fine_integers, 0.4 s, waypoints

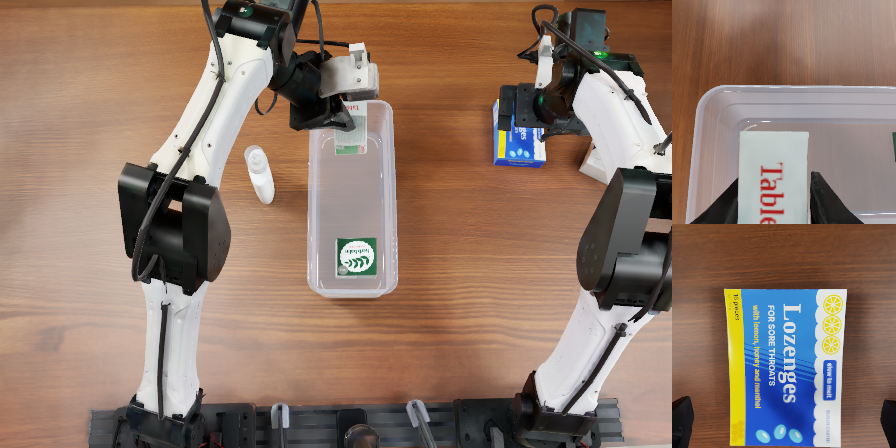R 468 -299 82, 28 -3 -96, -9 -100 0, 94. L 438 4 157, -5 -61 -79, -100 2 5, 28. Camera 31 27 911, 30 0 -95, -2 -100 0
46761,-29906,8204,30910,-1415,4488,9379,43816,445,15665,18185,-18303,5734,2783

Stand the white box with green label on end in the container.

45906,-29822,4218,31070,-1318,4005,9428,44217,264,13532,18209,-18482,5969,2374
